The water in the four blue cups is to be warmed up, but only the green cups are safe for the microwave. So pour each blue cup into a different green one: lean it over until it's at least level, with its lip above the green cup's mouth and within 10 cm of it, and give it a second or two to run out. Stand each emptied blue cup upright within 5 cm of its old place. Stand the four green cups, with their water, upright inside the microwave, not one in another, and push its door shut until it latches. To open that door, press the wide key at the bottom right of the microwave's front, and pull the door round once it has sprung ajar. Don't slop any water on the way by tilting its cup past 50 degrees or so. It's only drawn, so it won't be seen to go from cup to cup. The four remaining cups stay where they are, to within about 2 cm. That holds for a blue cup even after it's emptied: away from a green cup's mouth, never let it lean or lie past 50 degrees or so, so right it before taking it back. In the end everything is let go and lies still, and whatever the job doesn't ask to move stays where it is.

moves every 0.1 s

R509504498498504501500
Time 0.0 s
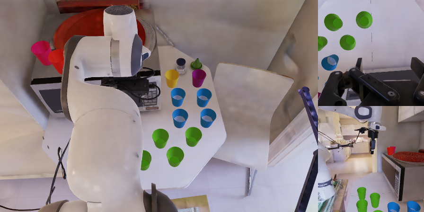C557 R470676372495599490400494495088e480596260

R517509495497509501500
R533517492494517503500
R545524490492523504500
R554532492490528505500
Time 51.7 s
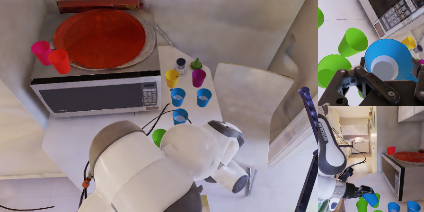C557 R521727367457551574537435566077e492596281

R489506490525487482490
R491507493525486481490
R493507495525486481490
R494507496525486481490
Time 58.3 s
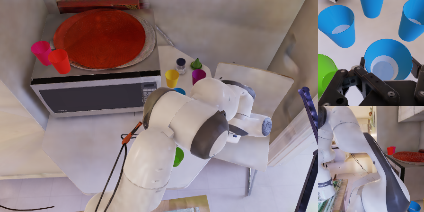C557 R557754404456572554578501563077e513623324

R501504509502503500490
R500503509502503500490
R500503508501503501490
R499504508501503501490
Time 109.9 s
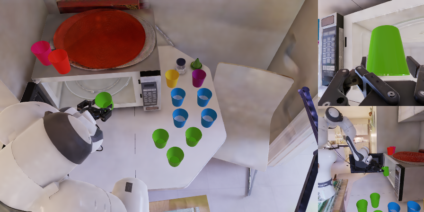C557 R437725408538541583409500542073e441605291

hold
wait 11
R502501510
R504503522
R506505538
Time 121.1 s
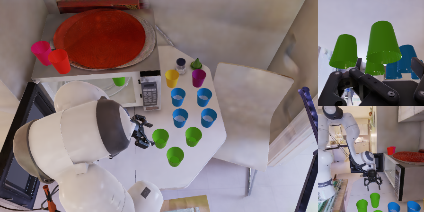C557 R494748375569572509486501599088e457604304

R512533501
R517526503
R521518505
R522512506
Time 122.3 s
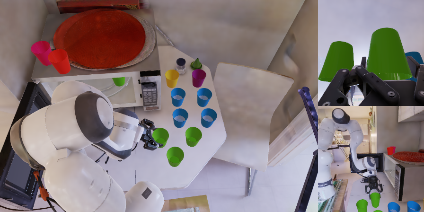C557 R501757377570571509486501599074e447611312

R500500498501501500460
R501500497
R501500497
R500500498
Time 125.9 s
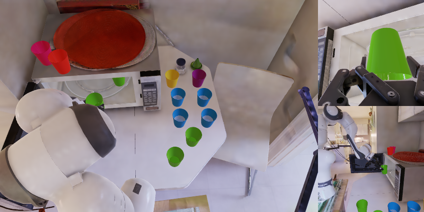C557 R428726408528560575406500535074e452602295

hold
hold
R502503509
R503505520500499500490
R505509534500498500490
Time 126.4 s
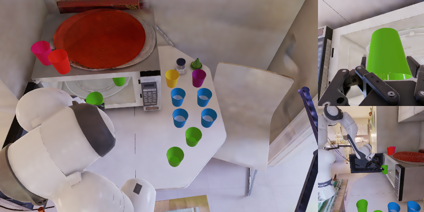C557 R428726410527560575406500534073e451603297

R507513544500497500490
R507516550
R507518553500498500490
R505518554501498500490
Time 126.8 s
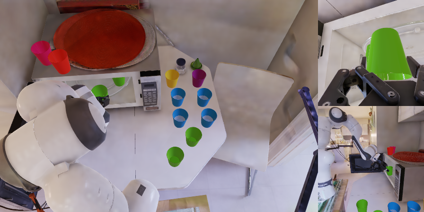C557 R431729423525561575405501531073e445608304

R503518553501497501490
R501518548
R499517543
R497515535
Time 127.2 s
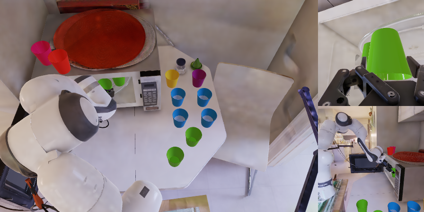C557 R434734435524561575404502529073e439616312

R495513528
R493509519
R493505512
R493501507
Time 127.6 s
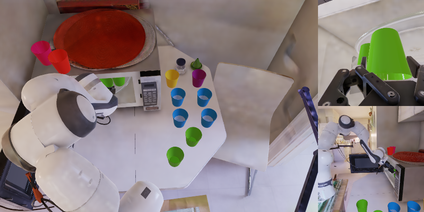C557 R434737440524561576404503528073e437620316

R494499504
R495498503502501502490
R495499502502501502490
R496499502
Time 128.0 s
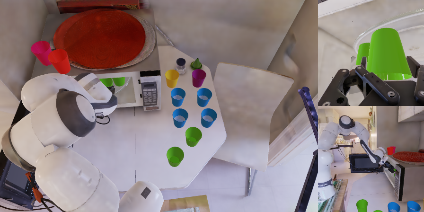C557 R433737441523561576404501529073e436620316

R497500501
hold
hold
hold
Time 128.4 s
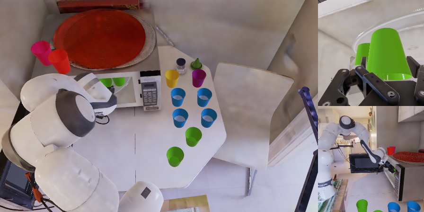C557 R433737441523560576404500529073e436621316

hold
hold
hold
hold
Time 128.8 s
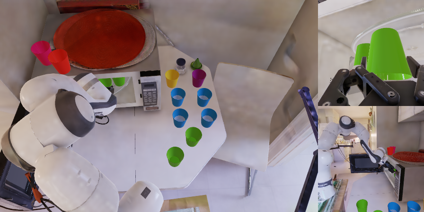C557 R432737441523560576404500528073e436621316

R502499500
R502499500
R502499500500501500514
R502499500500501500514
R502499500500501500514
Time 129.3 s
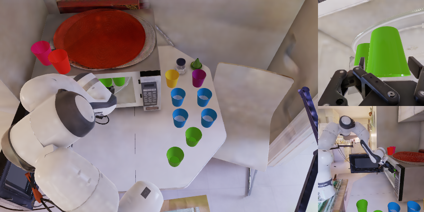C557 R432737441523560576404500529083e436621316

R501499500500500500509
hold
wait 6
R497498489
R494495479
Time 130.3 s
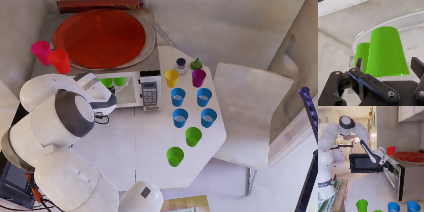C557 R432737441523560577404500528087e436620316

R491492467
R491488457
R494479447
R498473439
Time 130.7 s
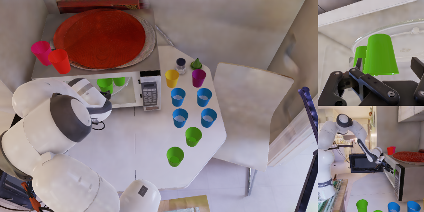C557 R428735432522560577404501528087e437616309

R508464432
R516458427
R526456430
R532456434
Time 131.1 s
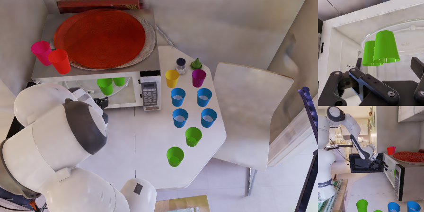C557 R430725416524558578405500530087e450604298

R531463445497499500500
R526470455497498500500
R517480469498498500500
R510487480
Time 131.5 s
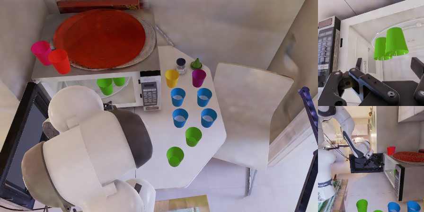C557 R437717405524560576405499530087e470597291

R506493488
R504495493
R504496496
R503496497
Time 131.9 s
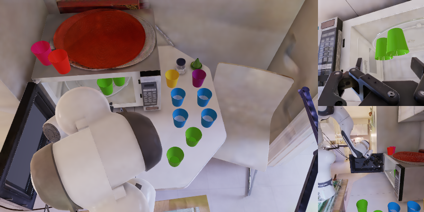C557 R437717404523560576405499530087e474597290

R502496498
R501497498
R501498499
hold
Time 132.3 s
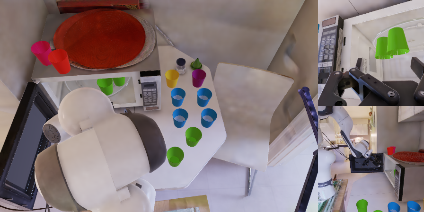C557 R438716403523560577404500529087e475596289

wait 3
R502501501e499500500
R506501502500502500500e498500500
R514502503500504500500e498500500
R524504504499506500500e498500500
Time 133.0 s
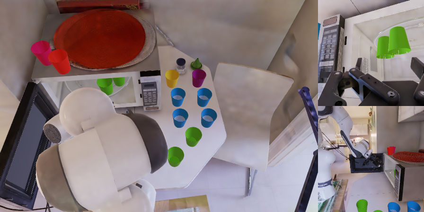C557 R440716403524560576405501530087e476596289

R533506505499509501500e497500501
R542508505499511501500e496500501
R548511505498513501500e495501503
R554514503498515501500e493501504
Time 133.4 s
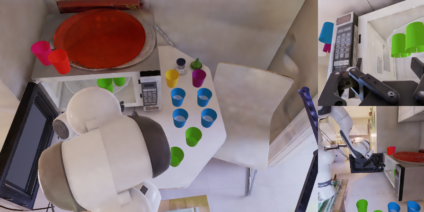C557 R450716405530560574407501537087e477596289

R558518501498517502500e492502507
R562521498497519503500e491502509
R565525494497520503500e490503511
R567527491497521504500e491503514
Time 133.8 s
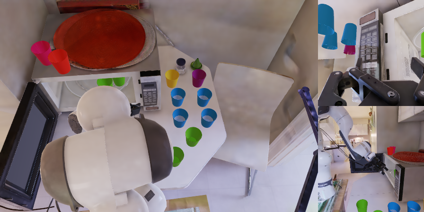C557 R472719405543560567415502553087e477596289

R568529487496522504500e492503516
R568531483496523505500e494504517
R566532480496523506500e496504518
R564533476496523507500e499505519
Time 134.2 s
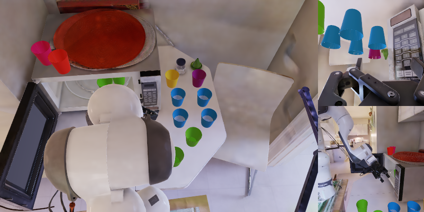C557 R493725400555563555427503568087e478597291

R563533473496523507500e502505519
R560533471497523508500e506505519
R554534470497522509500e509505519
R548534469498522510500e513506519
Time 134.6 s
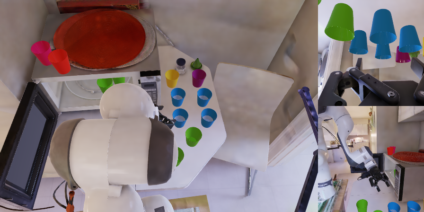C557 R513730392564565542442504581087e479597294

R542535468498521511500e515506518
R536534469498520511500e518506516
R530533470499519512500e519506515
R523531473499517512500e518505513
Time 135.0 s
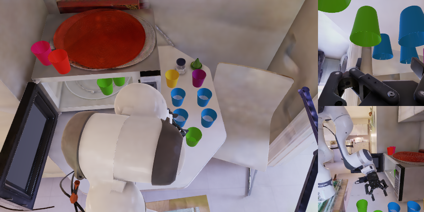C557 R528736383568568529457504590087e483598296

R516528477500515511500e517505511
R509525481501513511500e515505510
R503523486501511510500e513504509
R498520491501509510500e511504508
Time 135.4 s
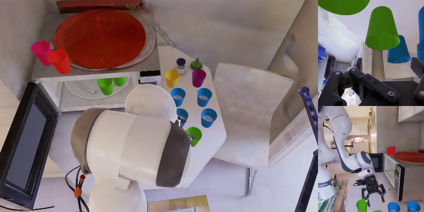C557 R534738378568569523465504594087e486599297

R493518495501507509500e508504508
R490516498502505508500
R489515500502504508500
R488515500502504508500
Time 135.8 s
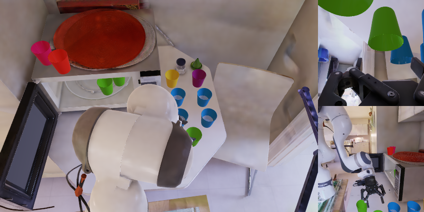C557 R535739377568570521467503594087e486599297

R488515500501504508500
R491513500501504506500
R495509501500502504500
R498505503
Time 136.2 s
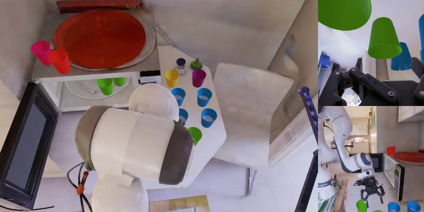C557 R532743376564574520470501595087e487599298

R501501504
R502499504
R501499502
hold
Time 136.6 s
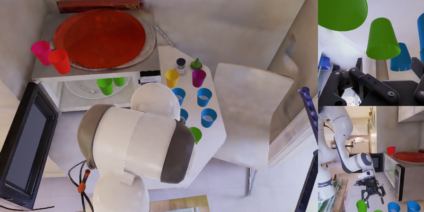C557 R532743377564574520471500596087e488600299

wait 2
R501509500
R502519500
R504530500
R507537502
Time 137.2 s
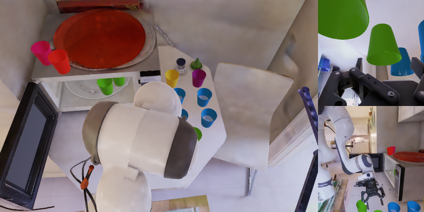C557 R531748376563576519470501595087e490601302

R515533505
R522526508
R527518510
R529512510502500497500
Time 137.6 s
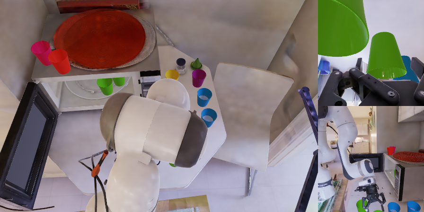C557 R534755377562576519470501595087e495605309

R522507507502500497500
R515504505502500497500
R509501503502499497460
R506499503502499497460
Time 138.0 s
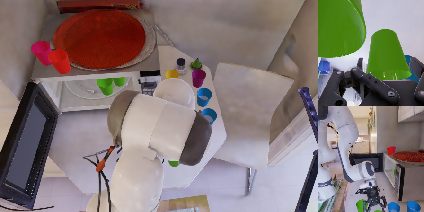C557 R538757379562576518471501596079e498607311

R506498502501499497460
R506498502501499497460
R505498501501499497460
R504499500501500498460
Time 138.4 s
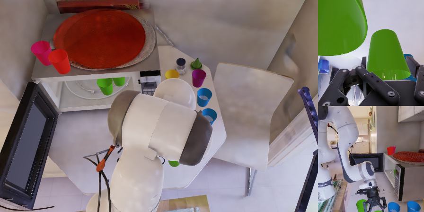C557 R539757379563575519470500596073e498607311

R502499500501500498460
hold
hold
hold
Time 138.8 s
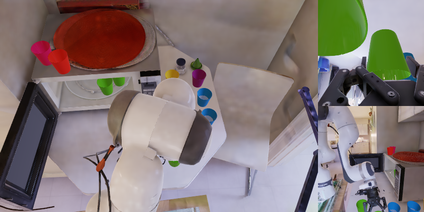C557 R540757379564574520470500596073e498607312

hold
R498486499
R497471498
R492449498
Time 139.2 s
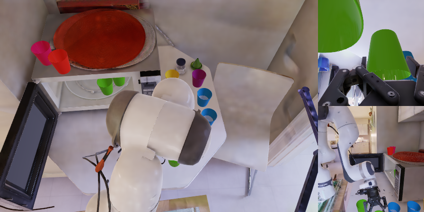C557 R540755380565574520471499596073e496606310

R487431497
R462429496500496500490
R441434496502493499490
R420451494503491497490
